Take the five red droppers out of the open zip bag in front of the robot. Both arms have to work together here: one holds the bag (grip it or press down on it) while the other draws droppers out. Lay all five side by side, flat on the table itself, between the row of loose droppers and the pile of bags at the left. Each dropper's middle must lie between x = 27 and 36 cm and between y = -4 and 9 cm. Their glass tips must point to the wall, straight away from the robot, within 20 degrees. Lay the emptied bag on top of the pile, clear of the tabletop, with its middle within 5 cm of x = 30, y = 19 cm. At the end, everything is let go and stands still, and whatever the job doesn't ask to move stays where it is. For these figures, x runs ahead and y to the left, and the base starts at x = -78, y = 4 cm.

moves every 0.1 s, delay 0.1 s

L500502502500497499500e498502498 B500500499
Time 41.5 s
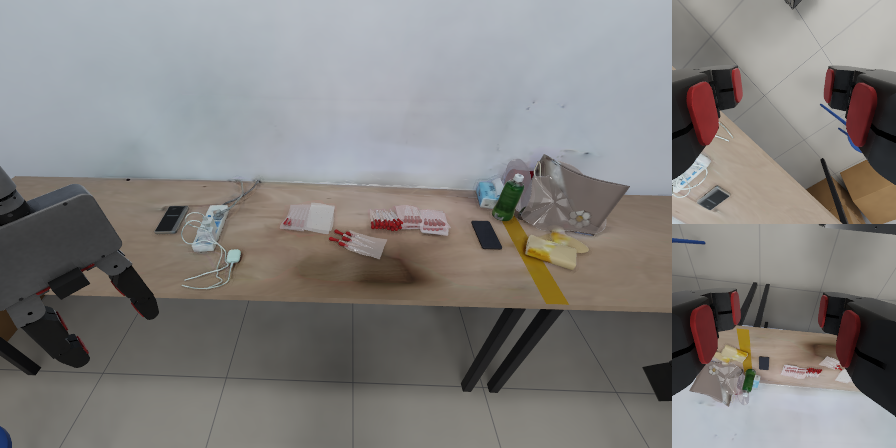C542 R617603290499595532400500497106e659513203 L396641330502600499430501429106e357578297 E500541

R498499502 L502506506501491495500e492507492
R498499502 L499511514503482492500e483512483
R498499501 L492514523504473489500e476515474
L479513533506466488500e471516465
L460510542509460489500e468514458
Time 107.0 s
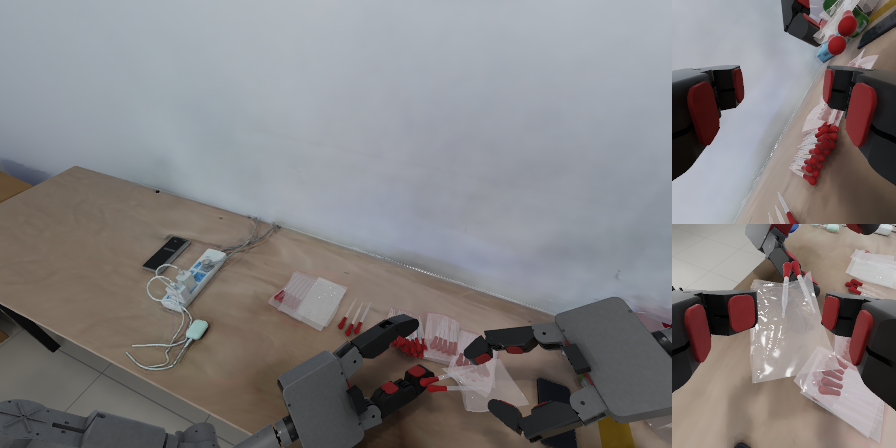C541 R575663315417556499497498600052e666604248 L545663331588501547522587456106e397618283 E500541

L490518461514513510500e488489511
L495507486505505503500e496496504
L499501498
hold
hold
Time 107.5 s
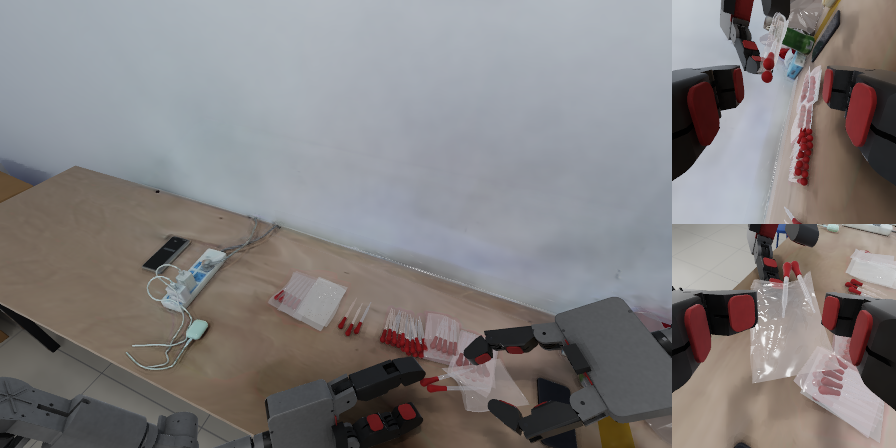C541 R575663315417556499497498600052e666604248 L542671316594506532504595470106e392613287 E500541

hold
L505496499
L510493498
L511492498500500501500
L511493498
L511493499
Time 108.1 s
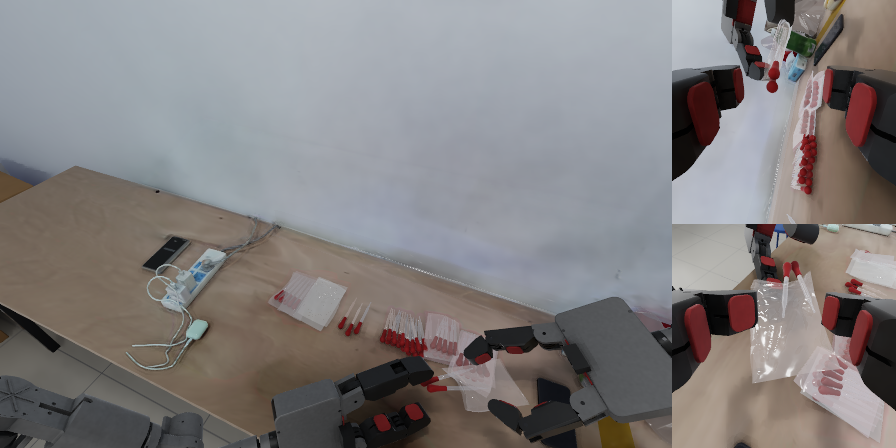C541 R575663315417556499497498600052e666604248 L546668315594506532504595470106e392613288 E500541

L511493498
L511492498500499501500
L511492498
L511492498
L511493498
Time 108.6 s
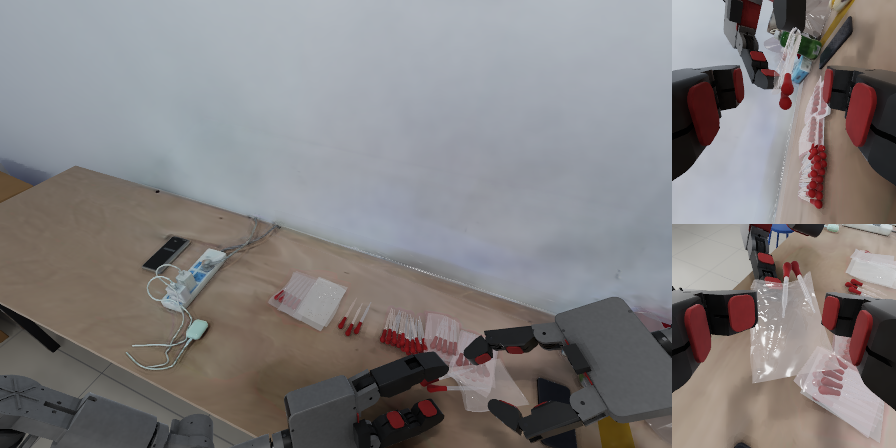C541 R575663315417556499497498600052e666604248 L552663315594507533503596471106e394613288 E500541

L506496498500500500460
L501499499500500500460
L499501500500500500460
L499500500500500500460
L500500500500500500488
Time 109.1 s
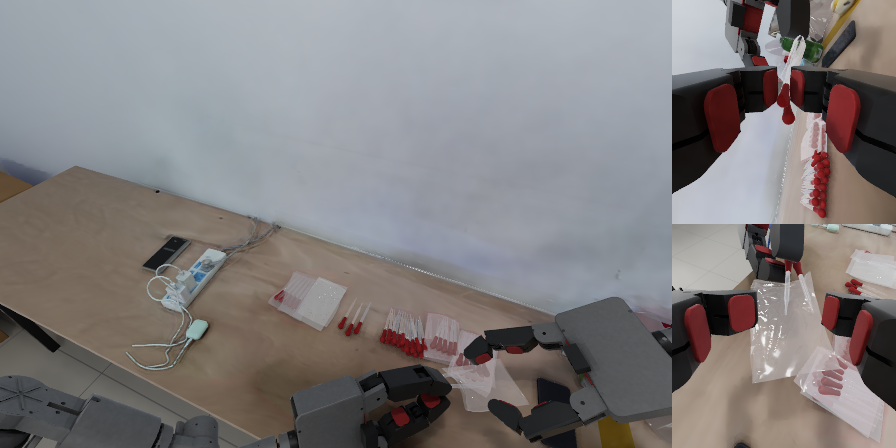C541 R575663315417556499497498600052e666604248 L554661314594507533503596471013e395613288 E500541

L500500500500500501488
hold
hold
L493500500
L487500500
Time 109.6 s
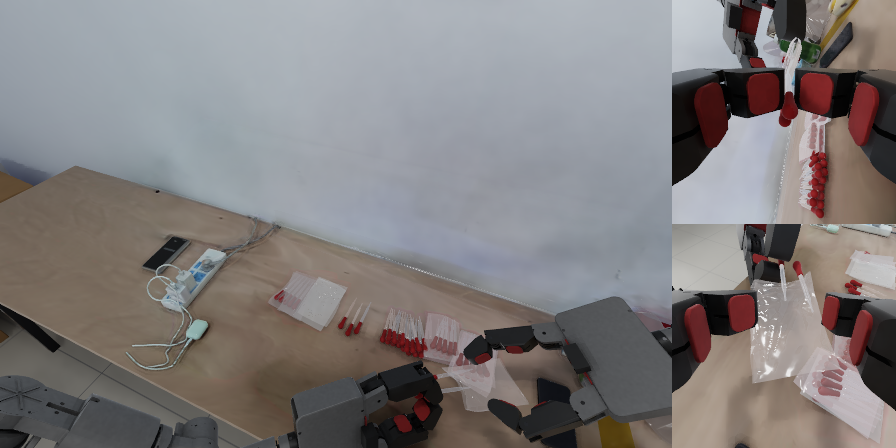C541 R574663315417556499497498600052e666604248 L553662314594508533502595470002e394613288 E500541

L486500501
L486500500
L486500500
L488500500
L489500501
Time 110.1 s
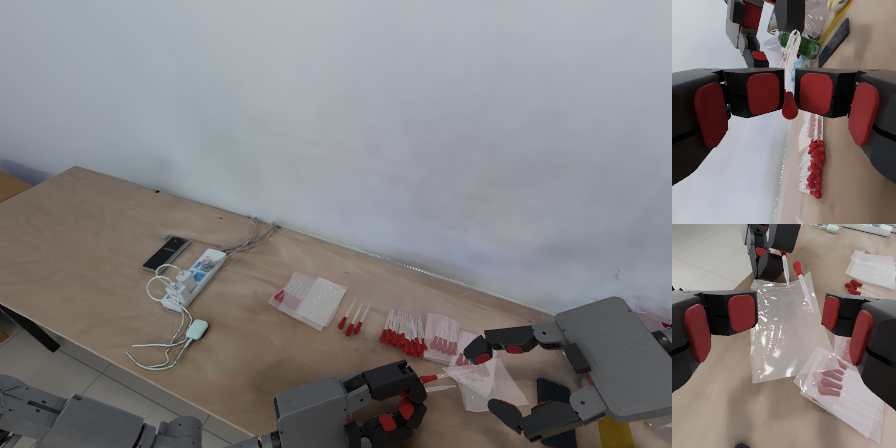C541 R574663315417556499497498600052e666604248 L546662314594508533502595470002e389612288 E500541

L490500501
L491500500
L494499500
L495494500
L495488500
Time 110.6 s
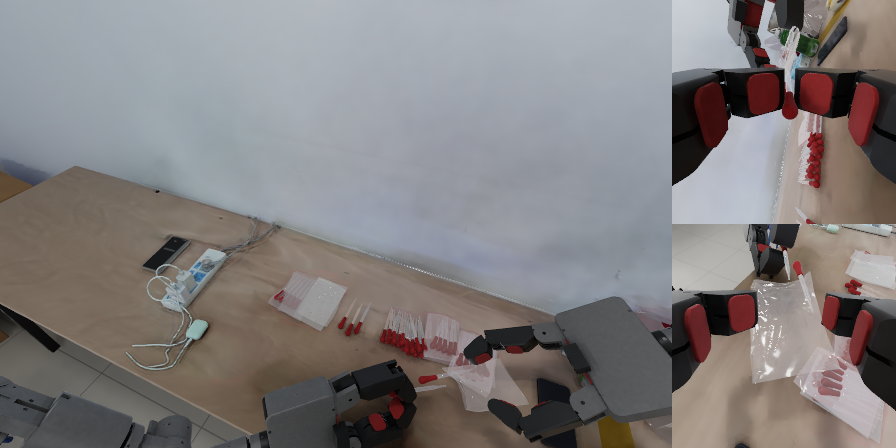C541 R574663315417556499497498600052e666604248 L542662314594508533502595470002e385611288 E500541

L494487501
L494487501
L494487500
L496491500
L498497501
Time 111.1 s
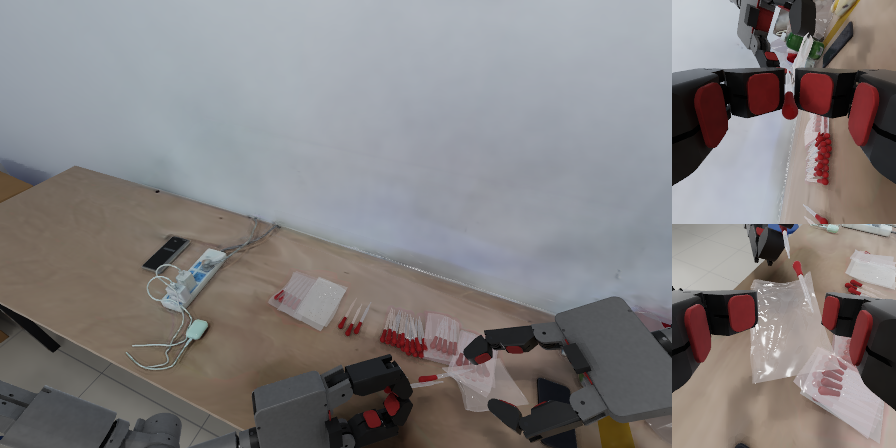C541 R574663315417556499497498600051e666604248 L539656313594508533503595470002e380608289 E500541

hold
hold
hold
hold
hold
hold
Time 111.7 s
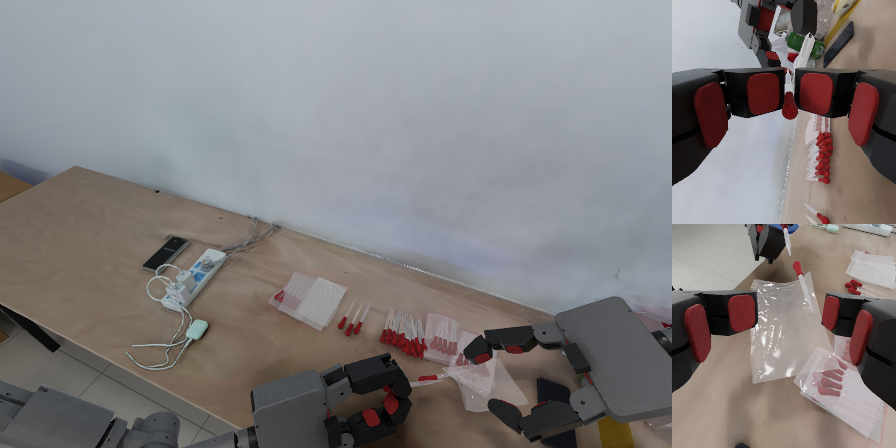C541 R574663315417556499497498600051e666604248 L539655314594508533502595470002e380608289 E500541

L502500505498499499499e503502499
L506501520493494496499e509507498
L509502539486489493499e518512495
L510504555479484490499e523516492
L507508567474479487499e529519488
L500515572470476484499e534521485
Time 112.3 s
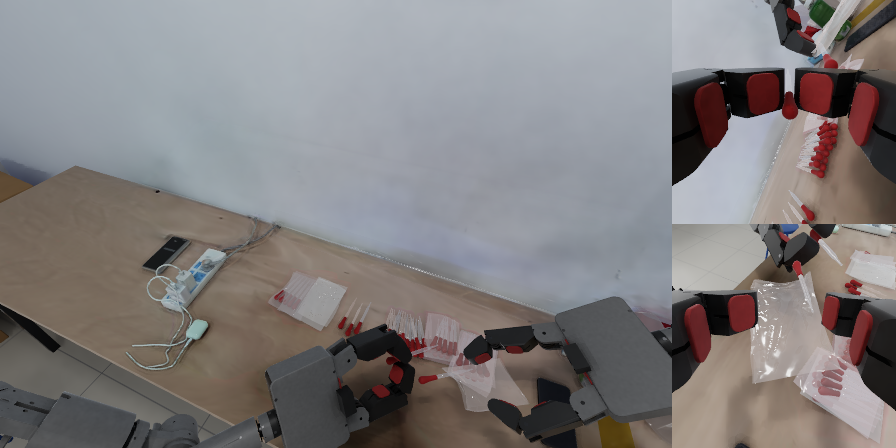C541 R574663315417556499497498600051e666604248 L542657338585507552526581447002e389614285 E500541

L491524571467474481499e536520481
L482532566466472480499e536519479
L475542555467472480499e536516478
L472547540470474481499e533513478
L472547524475477484499e527509480
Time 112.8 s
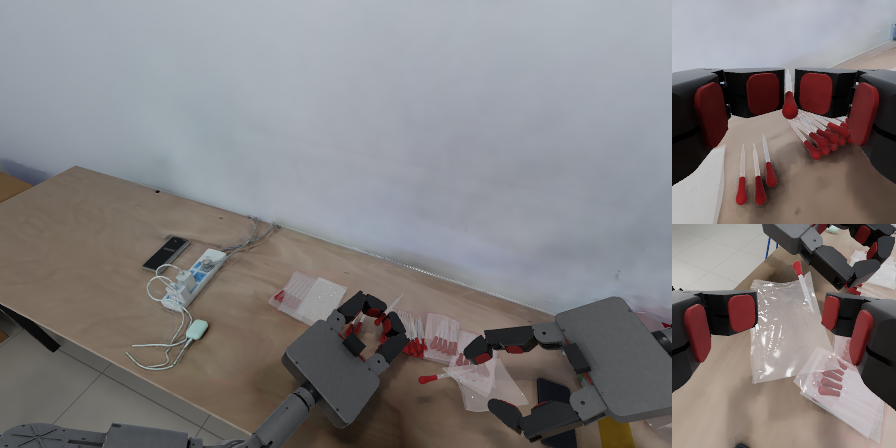C541 R575663315417556499497498600051e666604248 L532676371555523580576525440002e406623276 E500541

L477540512480482488499e521506485
L486525504488489493499e512503491
L495510500496496498499e505501496
hold
hold
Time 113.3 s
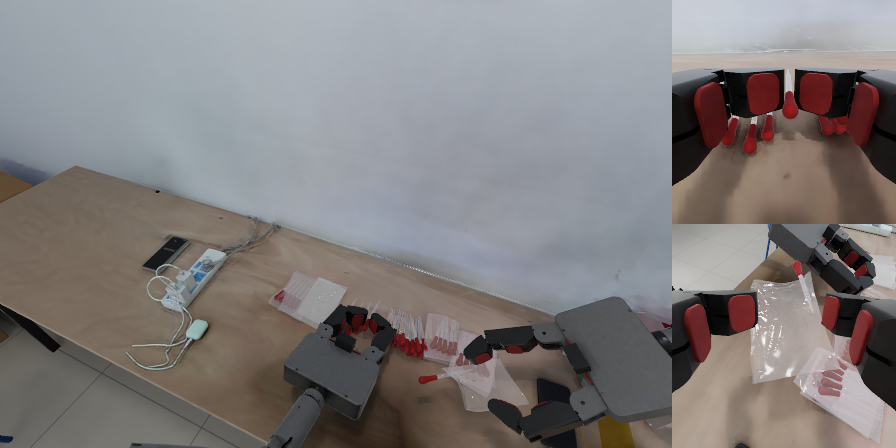C541 R575663315417556499497498600051e666604248 L525687374544533584588505452002e414625270 E500541

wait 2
L501506501
L502511502
L502512502
L502507500
L501502500500500500529
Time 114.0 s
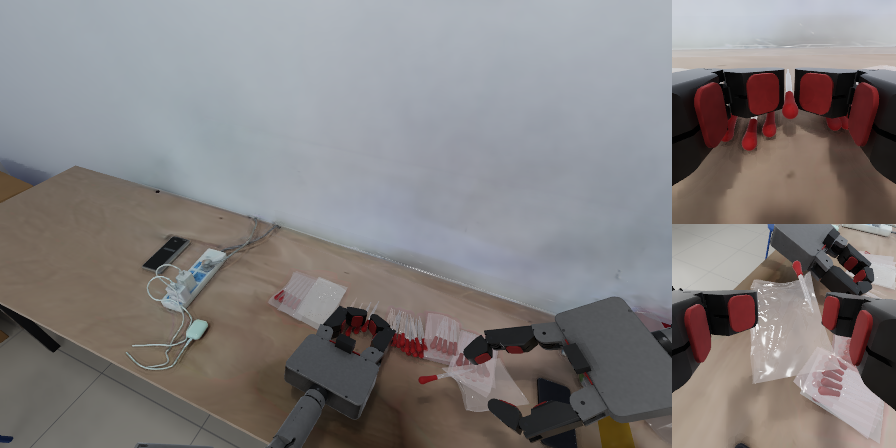C541 R575663315417556499497498600051e666604248 L525691375543533584588505453002e416625270 E500541

L500500500500500500529
L500498500500500500527
L500497500
L500493500
L499489500
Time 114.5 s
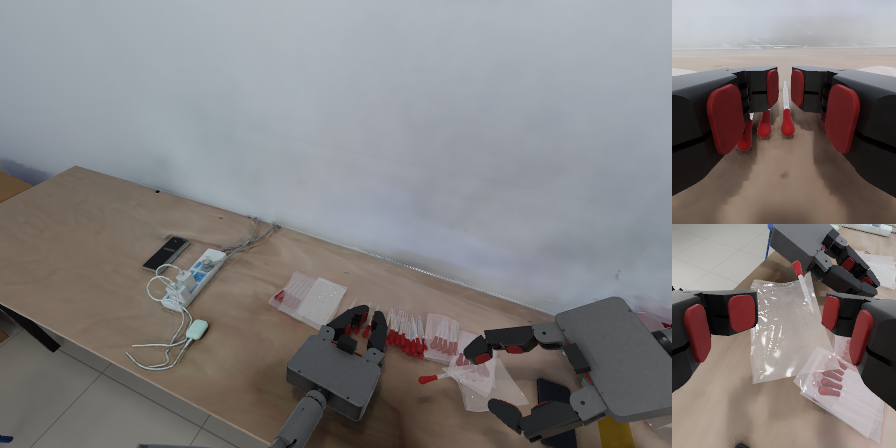C541 R575663315417556499497498600051e666604248 L526690374544533584588505452027e416625270 E500541

L499487500
L500487500
L496488500500500500540
L492489498500500500540
L491490498500500500540
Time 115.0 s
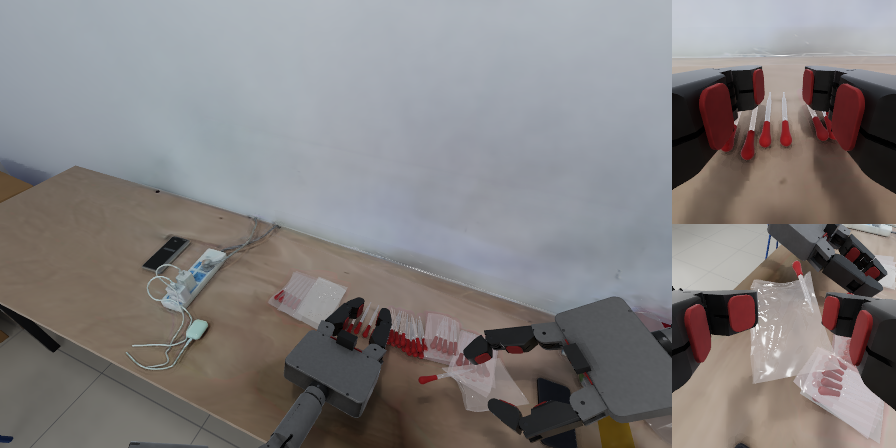C541 R575663315417556499497498600051e666604248 L525683373544533584588505452070e412625271 E500541

L493492499500500500536
L496496500500500500515
hold
hold
hold
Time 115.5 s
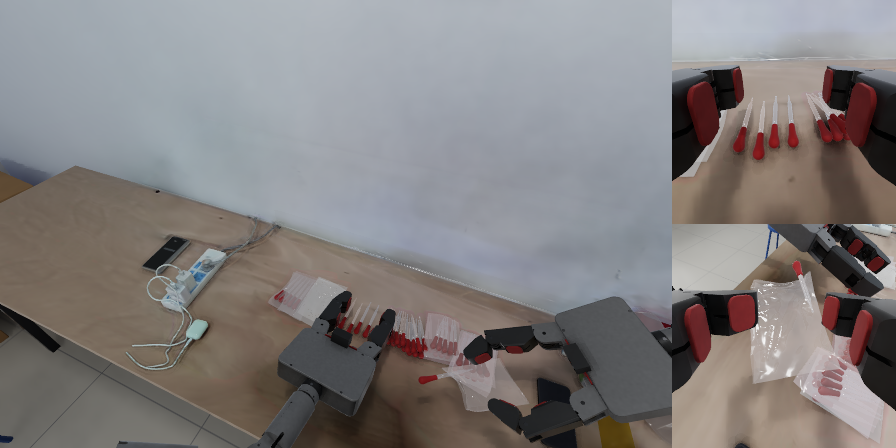C541 R575663315417556499497498600051e666604248 L523681373544533584588504452106e409625272 E500541

L503496498502502502500e499499502
L512484492509507507500e497497506
L522472484519514514500e494494512
L530465472526520519500e491491517
L533464458531523522500e489488520
L532471443534525523500e489487521
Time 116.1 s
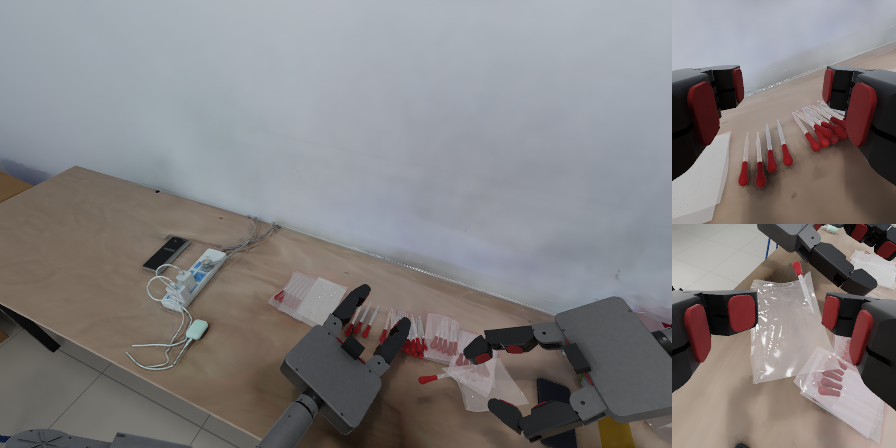C541 R575663315417556499497498600051e666604248 L533669363558519579569540440106e406622277 E500541

L526482433535526523500e488486521
L517493427533525521500e488486520
L506502428529523518500e488487517
L498508436524519514500e489488514
L494509451518514510500e493491510
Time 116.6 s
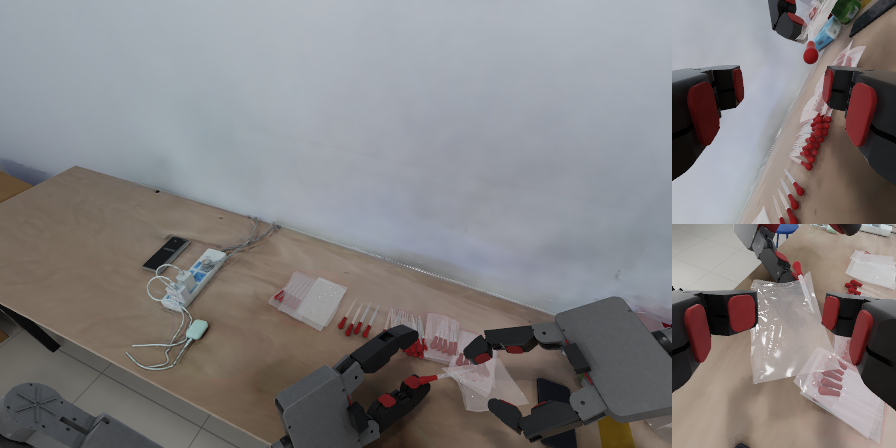C541 R574663315417556499497498600051e666604248 L543664327584506553519590460106e400616286 E500541

L495505471510509506500e495494506
L498501490504503502500e497497502
hold
hold
hold
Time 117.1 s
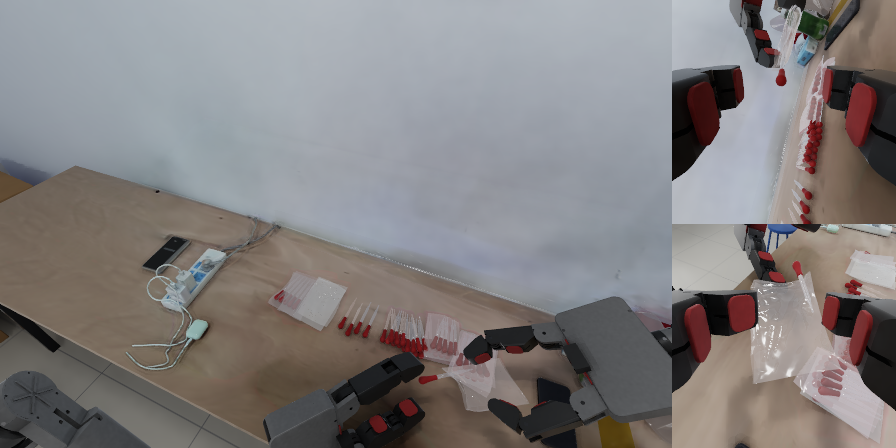C541 R574663315417556499497498600051e666604248 L541666316589505545509595472106e398613289 E500541

hold
L505499501
L511497503499499501500
L513497503
L513497503500499501500
L513497503
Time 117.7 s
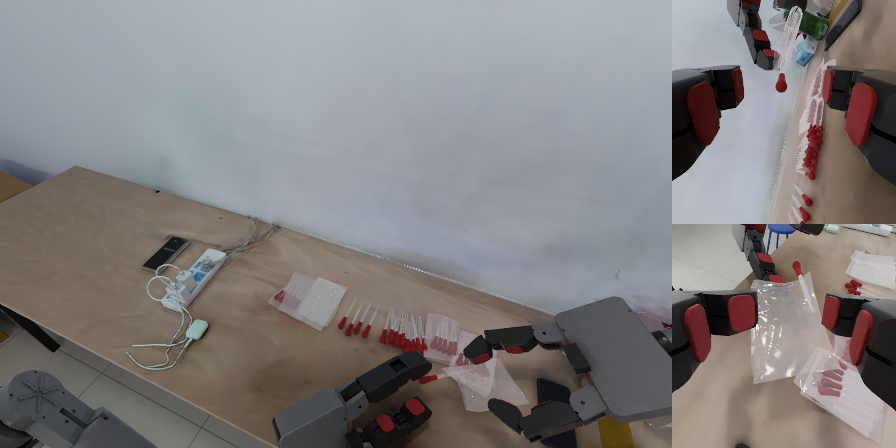C541 R574663315417556499497498600051e666604248 L546665317589507546508595471106e401613289 E500541

L513497504500499502500
L513497504
L507498501499500501460
L502499499499500500460
L500500500500500500460
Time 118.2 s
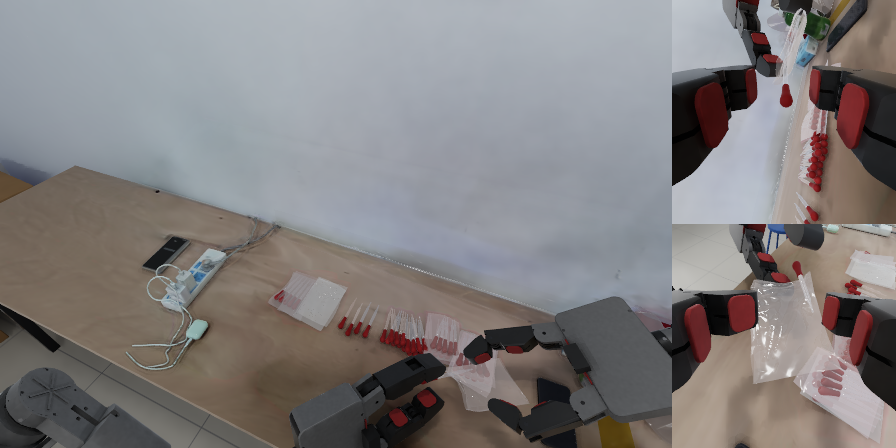C541 R575663315417556499497498600051e666604248 L551663318588509546506595471069e404613290 E500541

L499500500500500500460
L499500500500500500478
L500500500500500500484
hold
L499499500
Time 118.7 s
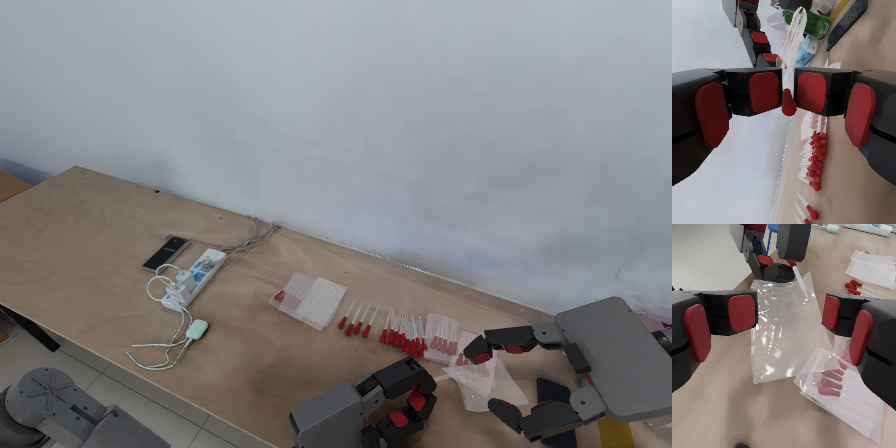C541 R575663315417556499497498600051e666604248 L551664318588509547506595471002e403613290 E500541

L493500499
L488500498
L487500498
L487500497
L488500498
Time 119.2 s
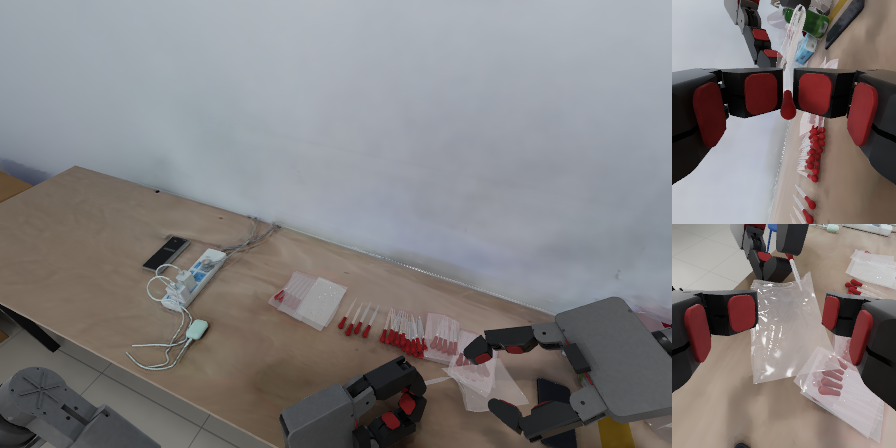C541 R575663315417556499497498600051e666604248 L546664318588509547506595470001e400612290 E500541

L490500498
L490500499
L492500499
L494494499
L495488498
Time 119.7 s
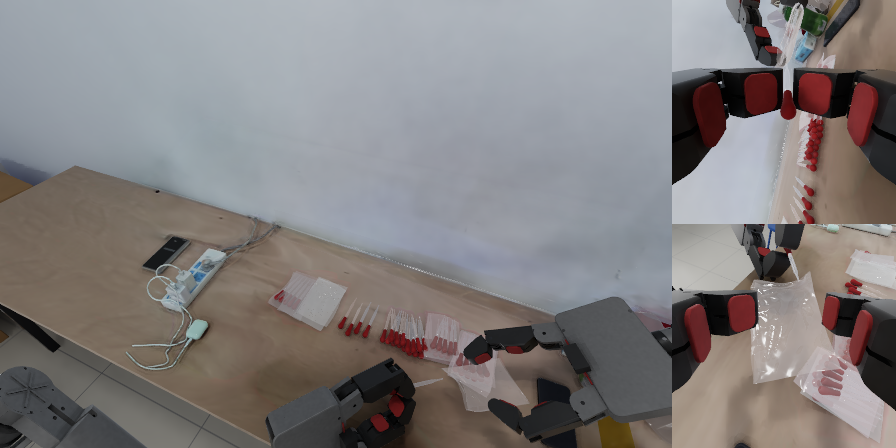C541 R575663315417556499497498600051e666604248 L541664317588509547506595470001e396612290 E500541

L494486499
L494487500
L494488500
L496492499
L498496500
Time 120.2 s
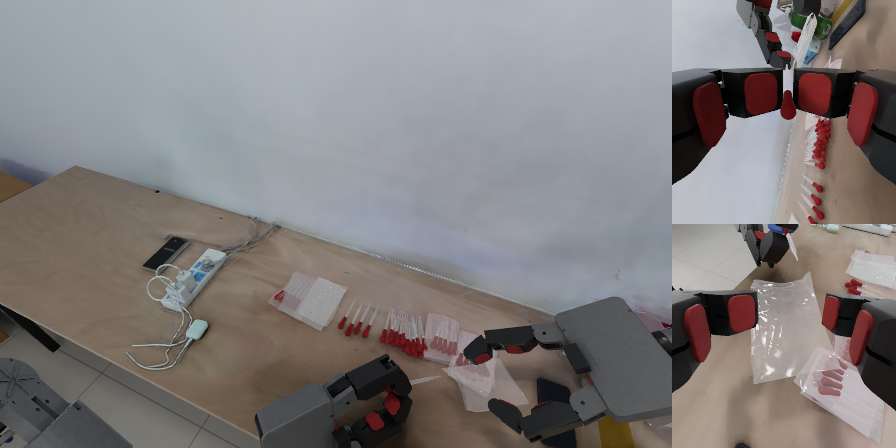C541 R575663315417556499497498600051e666604248 L538657316588509546506595470001e391609292 E500541

hold
hold
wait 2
L502500503499499499500e502502498
L506499511496497496500e507506496
L511498521491494493500e511509493
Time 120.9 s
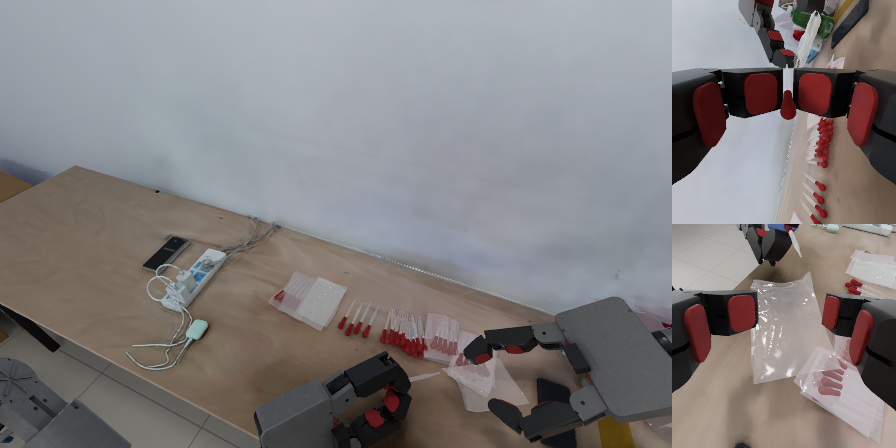C541 R575663315417556499497498600051e666604248 L539657318587508548509595469001e393611290 E500541

L516497530486491489500e517513489
L516497540482488486500e521515486
L513499548479486483500e523516483
L507502554476484480500e524517480
L500508556474482479500e525517477
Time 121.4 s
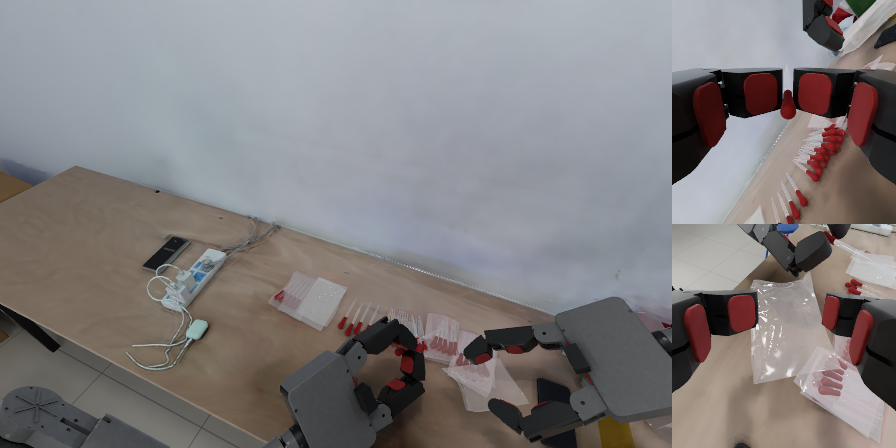C541 R575663315417556499497498600051e666604248 L545655339577504563539576447001e402617284 E500541

L492515555473481478499e525515476
L484523551473480478499e525513475
L478531543474481479499e523511475
L475535533477482480499e520509477
L476535523480484484499e518506480
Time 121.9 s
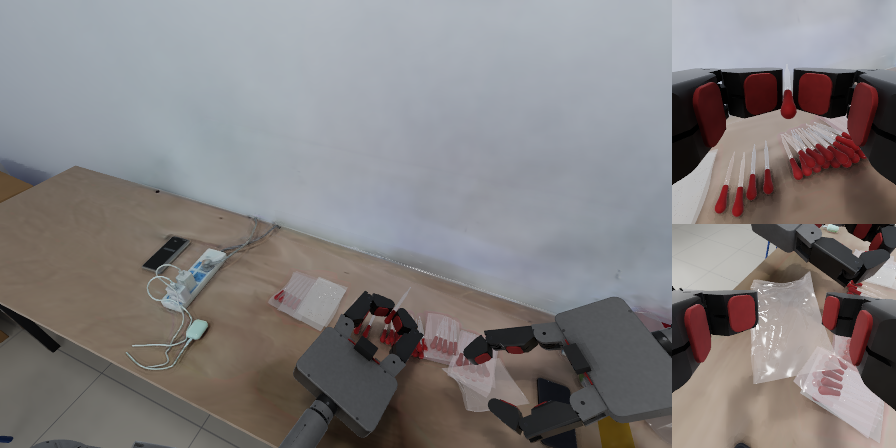C541 R575663315417556499497498600051e666604248 L537666366554514583580522445001e414624272 E500541

L481529514485488488499e513504486
L489518506492493493499e508502492
L496507502497497498499e503501496
hold
hold
